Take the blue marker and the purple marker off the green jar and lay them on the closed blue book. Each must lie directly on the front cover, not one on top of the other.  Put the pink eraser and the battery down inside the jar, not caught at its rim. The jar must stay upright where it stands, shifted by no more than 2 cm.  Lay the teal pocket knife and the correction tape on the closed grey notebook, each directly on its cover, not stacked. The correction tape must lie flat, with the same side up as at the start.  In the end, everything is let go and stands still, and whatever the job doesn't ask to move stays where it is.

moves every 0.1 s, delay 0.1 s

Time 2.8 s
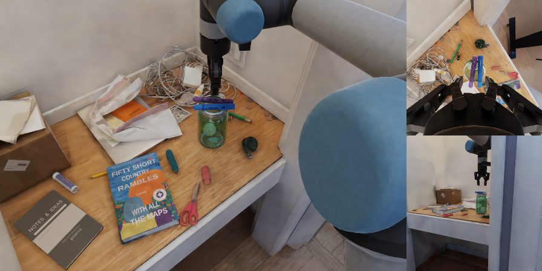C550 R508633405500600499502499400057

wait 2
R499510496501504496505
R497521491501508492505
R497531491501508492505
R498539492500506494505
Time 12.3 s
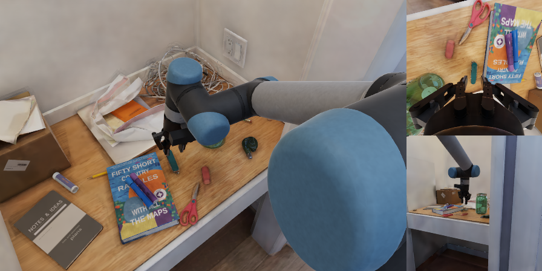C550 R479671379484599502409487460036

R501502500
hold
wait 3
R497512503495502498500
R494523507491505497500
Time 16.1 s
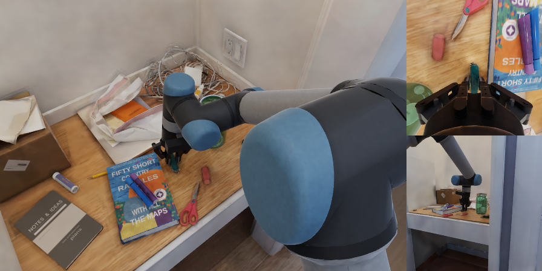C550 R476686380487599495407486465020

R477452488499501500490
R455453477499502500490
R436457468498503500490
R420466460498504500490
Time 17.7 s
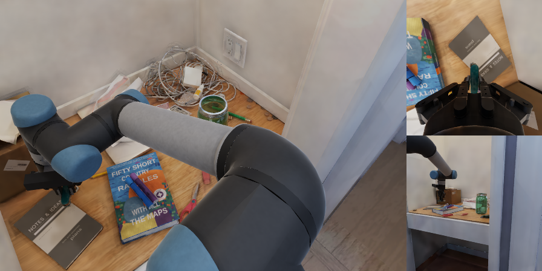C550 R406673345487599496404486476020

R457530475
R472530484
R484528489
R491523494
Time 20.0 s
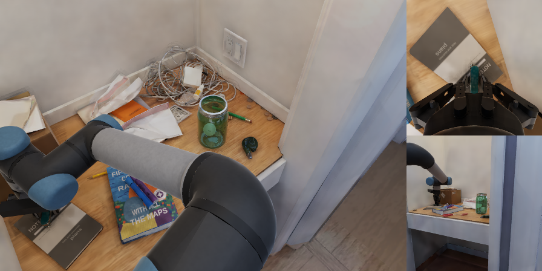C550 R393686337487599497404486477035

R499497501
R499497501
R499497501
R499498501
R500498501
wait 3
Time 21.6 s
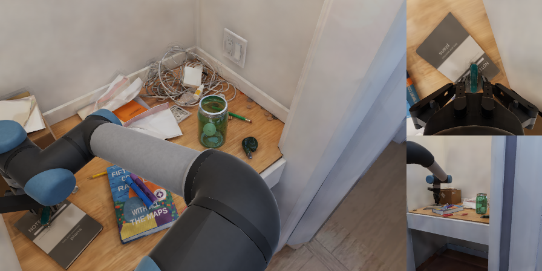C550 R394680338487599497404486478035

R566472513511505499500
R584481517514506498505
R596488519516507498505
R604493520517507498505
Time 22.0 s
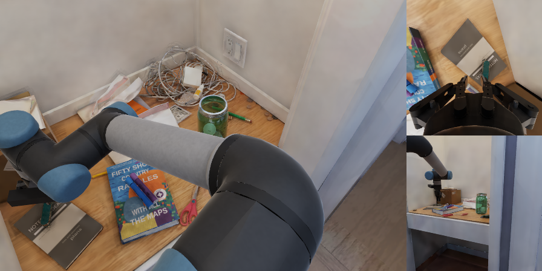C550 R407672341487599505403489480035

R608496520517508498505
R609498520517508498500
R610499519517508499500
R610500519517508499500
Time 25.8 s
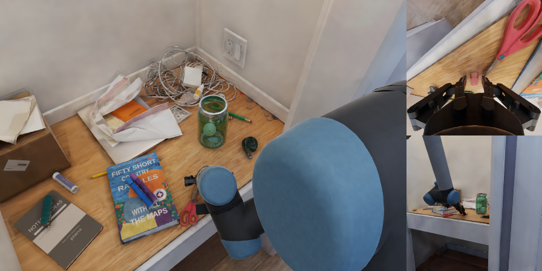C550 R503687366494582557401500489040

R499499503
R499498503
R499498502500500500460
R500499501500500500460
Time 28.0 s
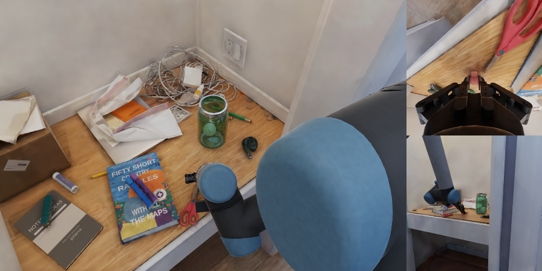C550 R503684367494582557401500489020

R499408522486488493490
R500398530482484491490
R501394538479481489490
R503392544477480487490
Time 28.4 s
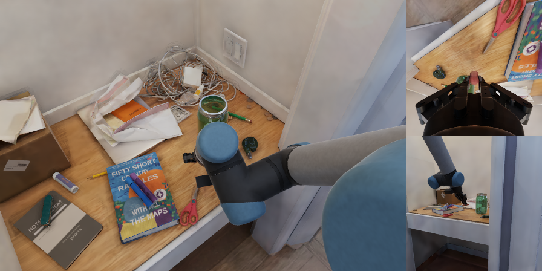C550 R502665371494588547402504480020

R507404556475480486490
R511415566474481485490
R516437575474483484490
R519457581475484484490
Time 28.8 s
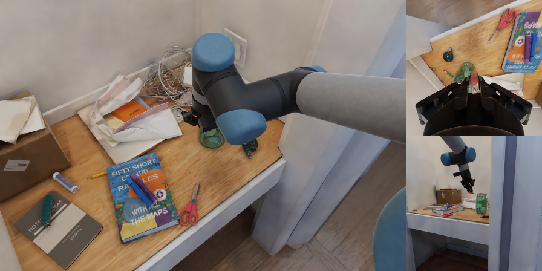C550 R503642384498596528408509463020

R518486569479488488490
R516510557484490491490
R512528538489494495490
R508539523494496497490
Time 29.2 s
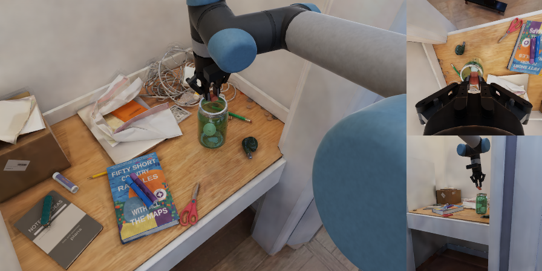C550 R507636401507599510414511451020

R506540513496498499490
R504538507
R503533505
R502530503
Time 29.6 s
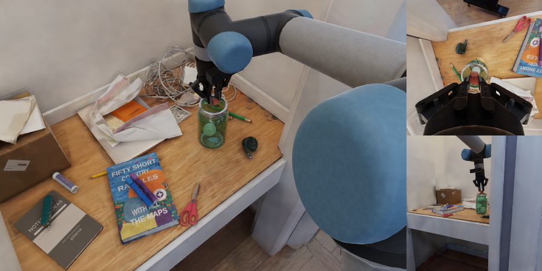C550 R508645405508599507415510448020

R502526502
R502522502
R502517501
R502512501
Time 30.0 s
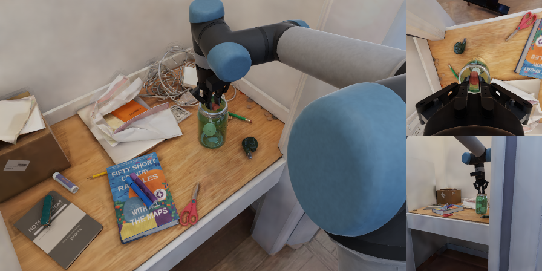C550 R508650405508599506415510448020

R502508501
R502506501
R502505501500500500514
R501504501500500500511
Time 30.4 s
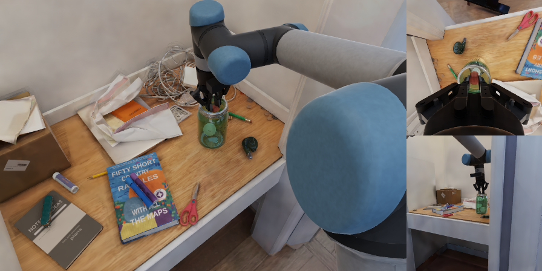C550 R508652405508599506415510448020

R501503501500500500511
R500502501500500500511
R500501500500500500508
hold
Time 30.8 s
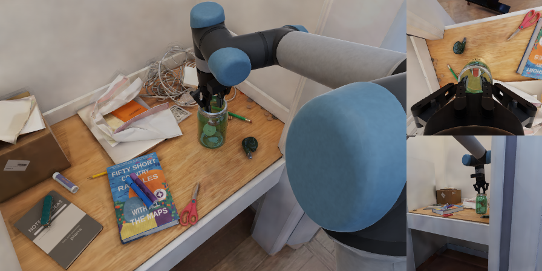C550 R508653405508599506415510448031

hold
hold
hold
hold
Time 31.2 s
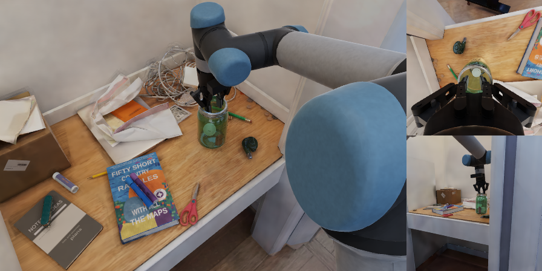C550 R508653405508599506415510448030

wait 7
R500484500
R500469500
R500458509498499497500
R501451518497497494500
R504461541492493490500
R508475562487488487500
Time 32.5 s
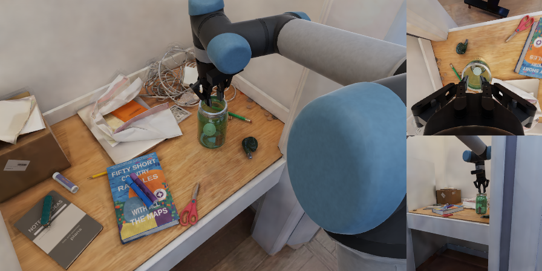C550 R509645407510599504416511447030

R512498571483484486510
R516518574481481485510
R519544560480478486510
R522565545479476488510
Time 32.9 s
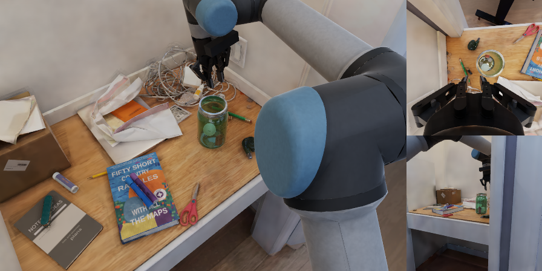C550 R510642422522597494424513436034

R522575527479477491500
R522580514480478494500
R520573505482482497500
R518565500484485499500
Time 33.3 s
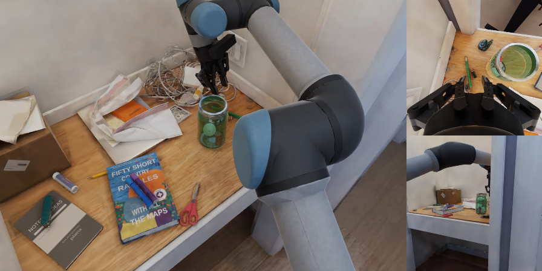C550 R515658430532593483439506421040

R514546499488490500500
R510530500492494500500
R507517501496497500500
R504509501
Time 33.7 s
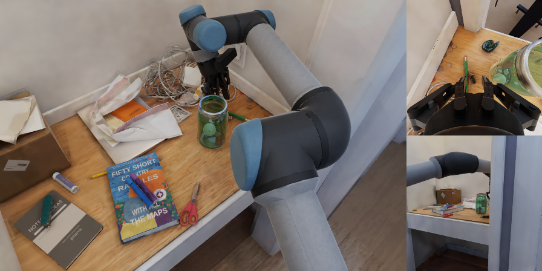C550 R518671430534591476447497415040

R503505502
R503503502
R503503502
R502502502
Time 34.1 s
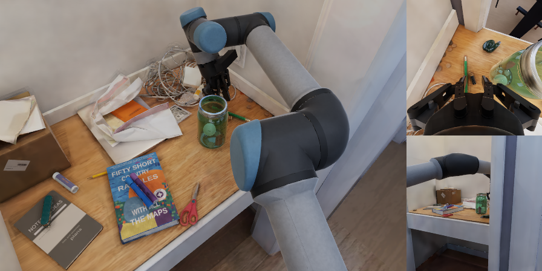C550 R518672430535590475448496415040

hold
hold
hold
hold
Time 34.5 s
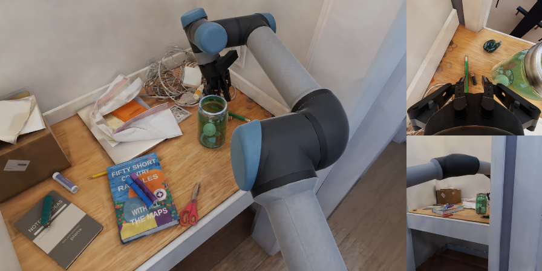C550 R519673430535590475448496415040

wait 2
R494508500502495494486
R488517501504491488486
R488528501504490487486
R489536500504491488490
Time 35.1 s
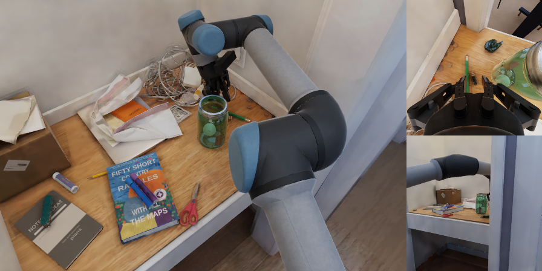C550 R518674431539589477450500413035

R493535499503494492495
R496533498501496495500
R498528498500498498500
R499523497
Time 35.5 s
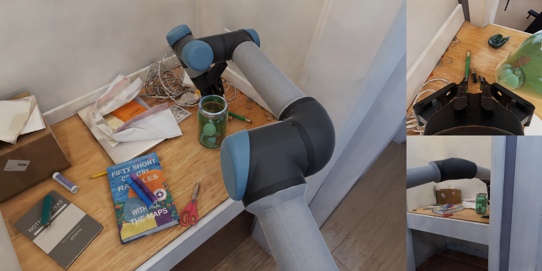C550 R517682431547587483456506411026

R499517497
R499511497
R499508497
R499505497
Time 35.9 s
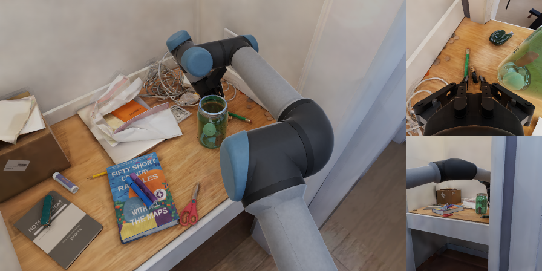C550 R517685431547587483456506410026

R499504497
R499504497
R499503498500500500474
R499502498500500500474
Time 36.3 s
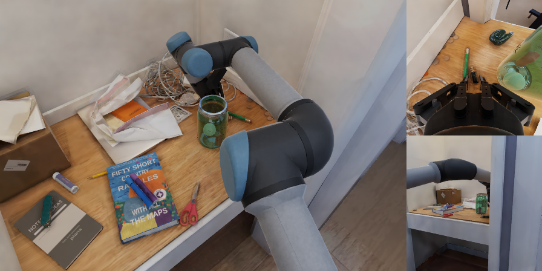C550 R517686431547586483456506410026

R499501499500500500474
hold
R499496501500500500485
R500497501500500500486
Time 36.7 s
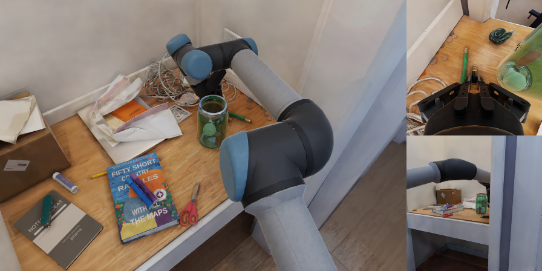C550 R516687430547586482456506410014

R500497501500500500486
R500498501500500500486
hold
hold
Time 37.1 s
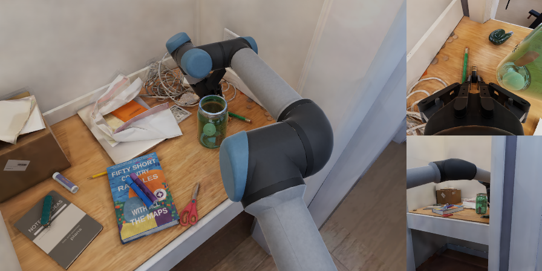C550 R516686430547586482456506410014

hold
R501502500
R501502500
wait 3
R502486501
R503472503
R502445504504505503490
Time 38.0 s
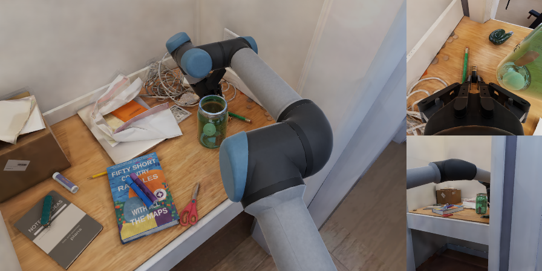C550 R516686430547586482456505410014

R501422506507509506490
R499403499512514508490
R498391492514517510490
R496388479517518511490
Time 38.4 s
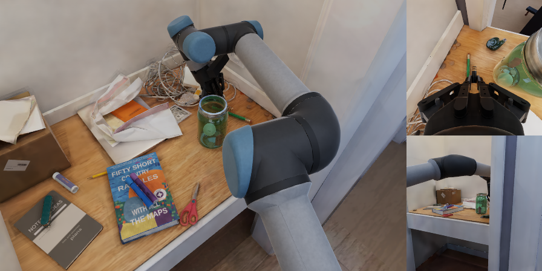C550 R516672431543589483451508413014

R495388468519519512490
R488402454521522515490
R482415443522524519490
R477440439521524522490
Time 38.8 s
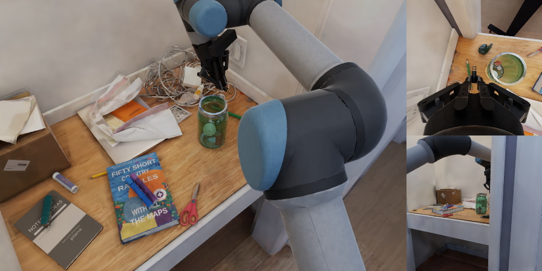C550 R515647425532594491437514424014

R475461437519523524490
R480492449514518520490
R485517461510513516490
R491531475506508510490
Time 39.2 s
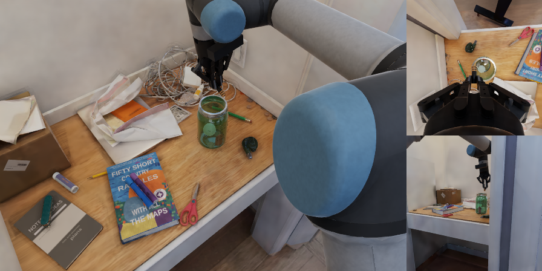C550 R509637411514599502421512440014

R496538485504504506490
R498535491502502503490
R500531495
R501526497
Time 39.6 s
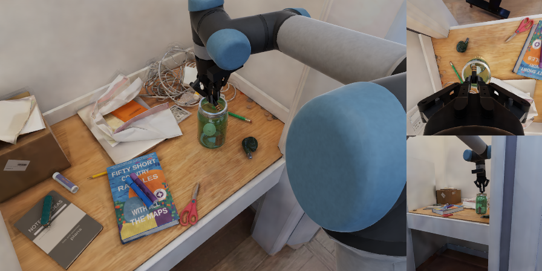C550 R508646407508600505418509444014

R501523498
R501520498
R501517499
R501512499
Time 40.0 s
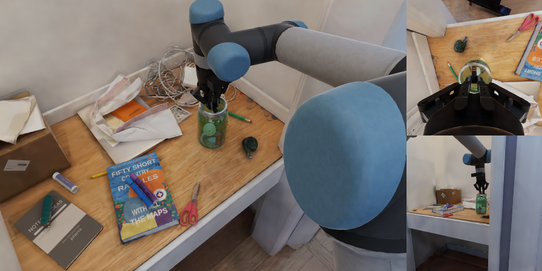C550 R508652406508600505418509444014

R501507499
R501504499
R501502500
R501501500500500500514
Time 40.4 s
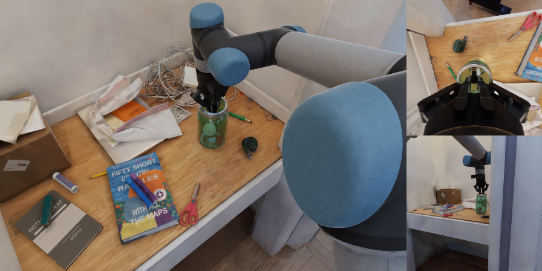C550 R508654406508600505418509444014

R500501500500500500508
R500500500500500500508
R500500500500500500508
R500500500500500500505
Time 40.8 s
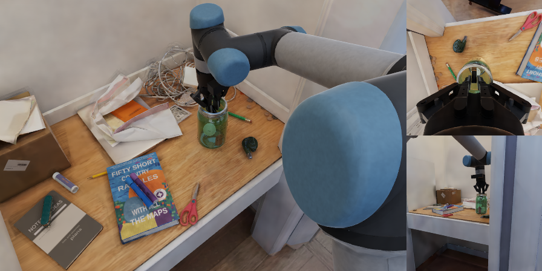C550 R508654406508600505418509444020

hold
hold
hold
hold
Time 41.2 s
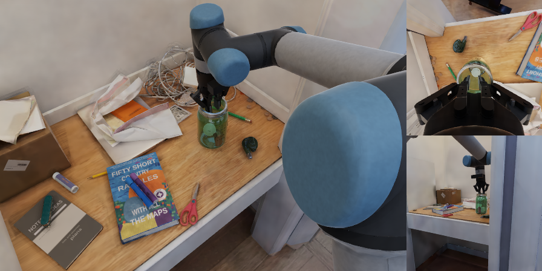C550 R508654406508600505418509444022

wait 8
R500487500
R500473500
R501460497501501499500
R502448494503501499500
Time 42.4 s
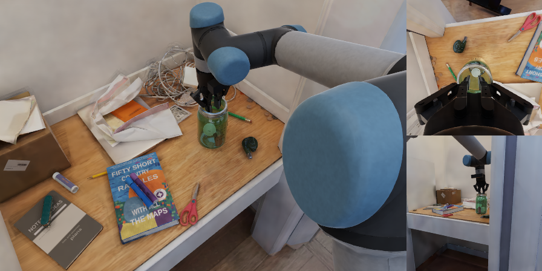C550 R508653406508600505418509444022

R510455482508503499500
R517465469512505499500
R529487457516508504540
R539505449519510509540
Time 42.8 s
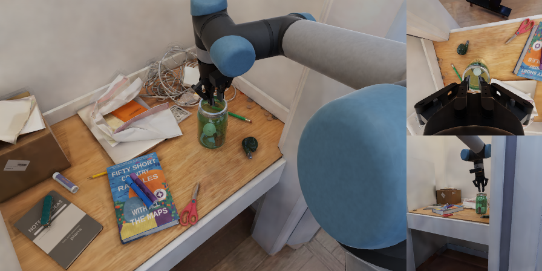C550 R510643402509599509416513447022

R547528455522516513540
R553545463523520515540
R554558476523524516539
R554566487522527516524
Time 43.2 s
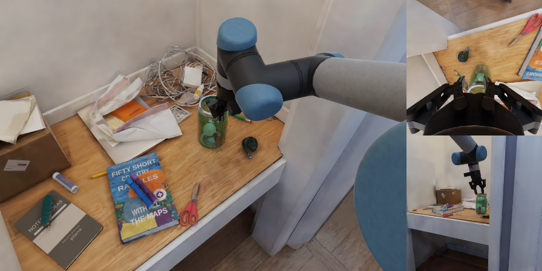C550 R521649392502597525410513459055

R550564495520526515510
R545561500518525513509
R538553502515521511500
R532546503512518510500
